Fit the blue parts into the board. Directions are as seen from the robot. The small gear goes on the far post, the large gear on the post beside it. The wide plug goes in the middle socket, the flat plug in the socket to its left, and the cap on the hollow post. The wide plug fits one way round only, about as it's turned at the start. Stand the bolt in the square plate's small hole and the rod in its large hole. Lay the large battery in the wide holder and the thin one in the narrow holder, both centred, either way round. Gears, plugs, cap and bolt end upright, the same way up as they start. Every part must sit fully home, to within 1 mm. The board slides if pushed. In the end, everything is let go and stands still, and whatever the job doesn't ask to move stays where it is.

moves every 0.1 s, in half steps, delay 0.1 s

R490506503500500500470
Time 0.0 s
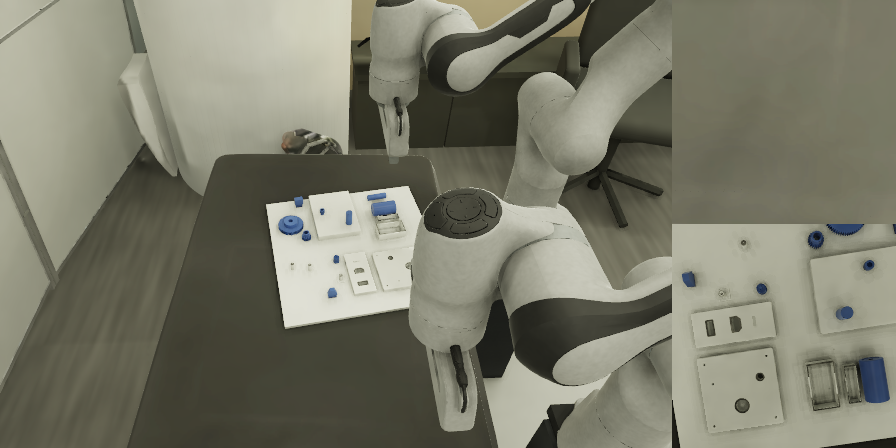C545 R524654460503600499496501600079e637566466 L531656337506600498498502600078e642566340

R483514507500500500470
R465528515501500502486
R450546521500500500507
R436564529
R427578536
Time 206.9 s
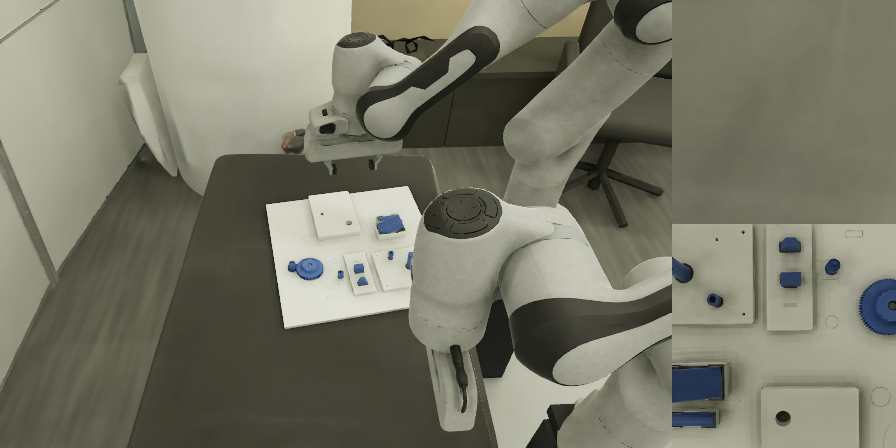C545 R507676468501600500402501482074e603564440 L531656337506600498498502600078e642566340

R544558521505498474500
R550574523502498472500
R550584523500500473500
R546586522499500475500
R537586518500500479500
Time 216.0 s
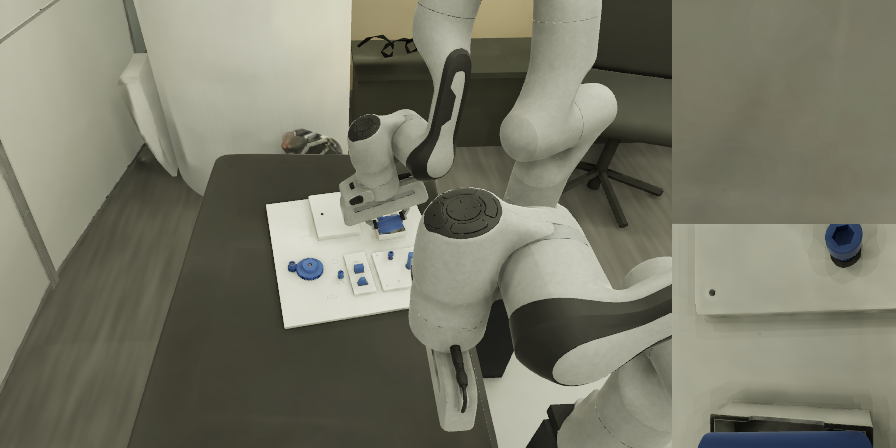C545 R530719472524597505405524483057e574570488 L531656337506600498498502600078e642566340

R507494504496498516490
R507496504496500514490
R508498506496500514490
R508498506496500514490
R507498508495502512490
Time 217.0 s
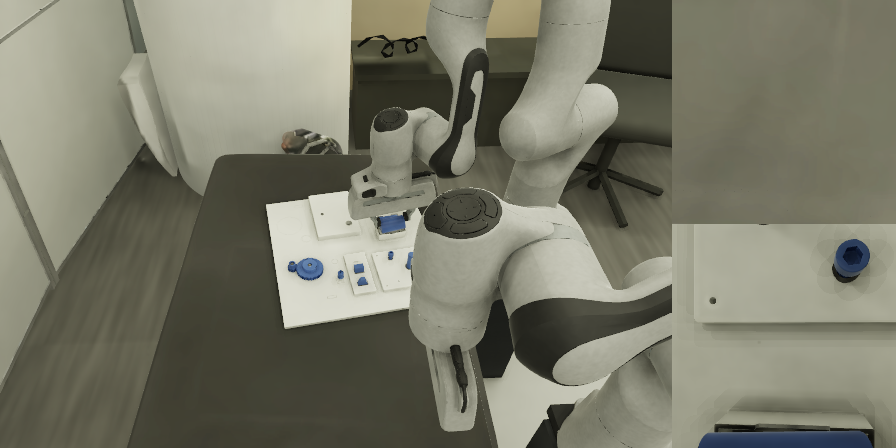C545 R531717471509600501402509481057e577568486 L531656337506600498498502600078e642566340

R497502505
R495502504e498506515
R495504504e499506517
R493504504
R493504506
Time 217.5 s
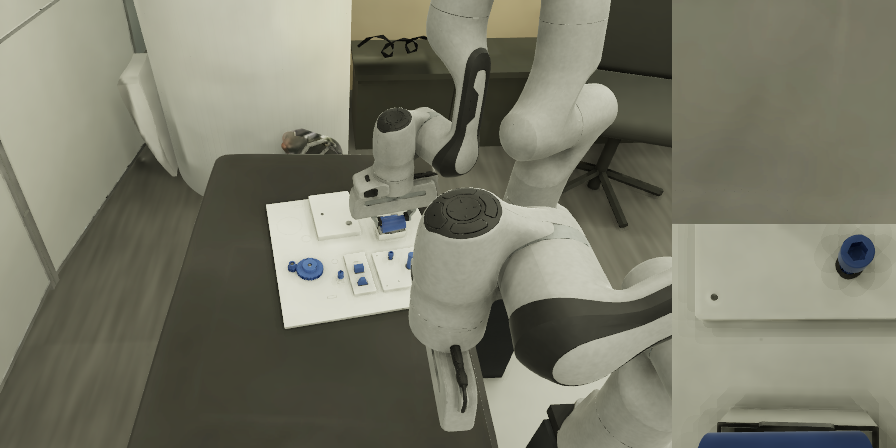C545 R532717471507600502402507481057e577568486 L531656337506600498498502600078e642566340

R493504506
R492504507
R492504507
R493504506
R495504504
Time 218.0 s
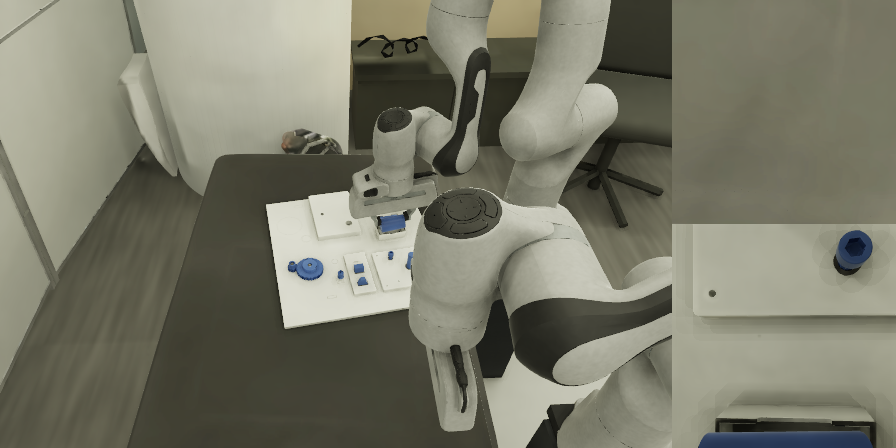C545 R531717472507600502402507482057e578568486 L531656337506600498498502600078e642566340

R498506499
R498506494
R500506494
R501504496
hold
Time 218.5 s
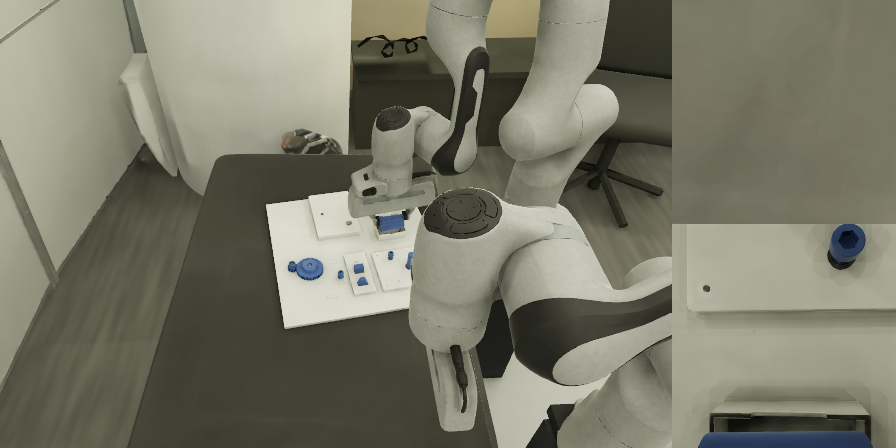C545 R531718472507600501402507482057e577569488 L531656337506600498498502600078e642566340

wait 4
R496500501
R494502500
R489504499
R489506497
R491506497499500502490
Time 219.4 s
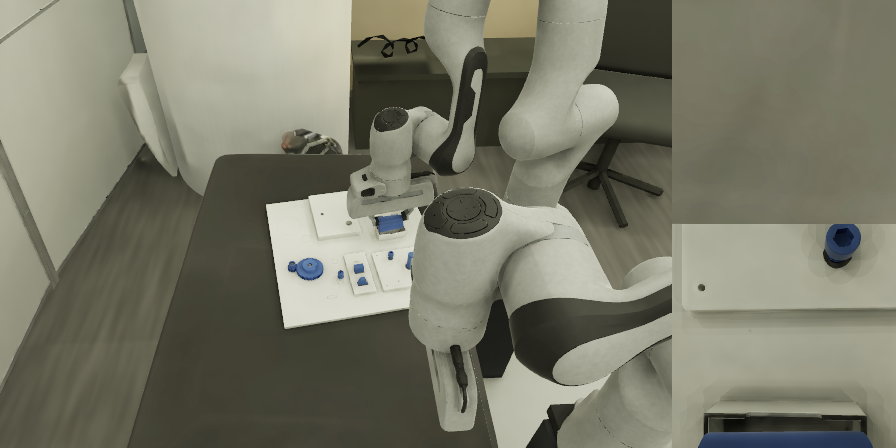C545 R530718472507600501402507482057e577569489 L531656337506600498498502600078e642566340

R492508494498500507490
R492508494498500509490
R491508492497502511490
R491508492495502512490
R491508492495502512490
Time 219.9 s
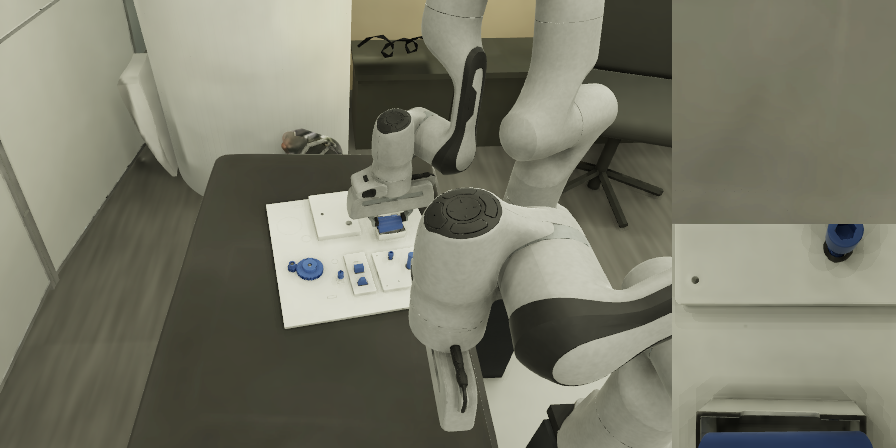C545 R530719473504600502402504481057e576570490 L531656337506600498498502600078e642566340

R492508494495502510490
R490508495496502507490
R492508494497502505490
R493508496
R494508495
